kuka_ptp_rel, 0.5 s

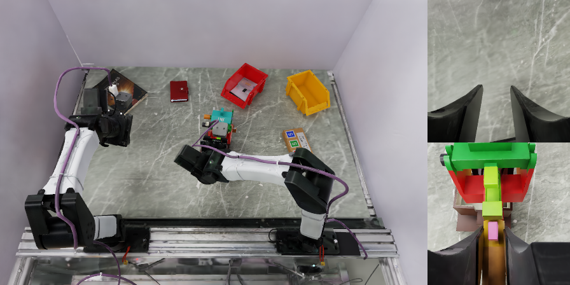R joints 65 107 72 -33 61 60, 283 -12 106, 87 -20 -44, -19 -98 7, 24. L joints 4 73 60 -45 9 15, 297 303 150, 54 -14 -83, -24 -97 0, 37. Camera -200 28 953, 52 -3 -85, 0 -100 3

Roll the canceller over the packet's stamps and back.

R: PTP_REL {A1 0.95, A2 4.08, A3 1.52, A4 -0.39, A5 1.28, A6 3.59}
R: GRIP(0.0)
L: GRIP(38.3)
